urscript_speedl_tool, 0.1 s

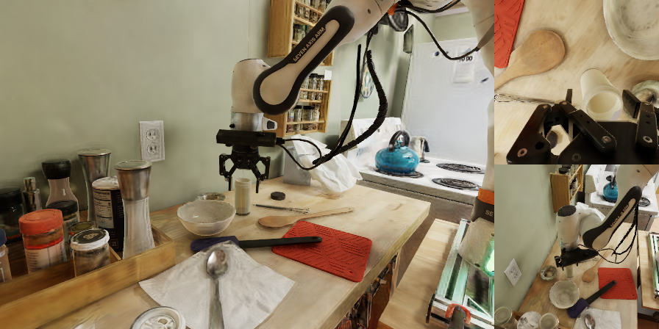R -1 245 708, 0 100 0, -99 0 15, 74. Camera 317, 1 23 97, 100 -4 0

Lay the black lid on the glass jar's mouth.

speedl(in_tool([-0.142, -0.093, -0.120, 0.00, 0.00, 0.00]), a=5)
rq_move(39)
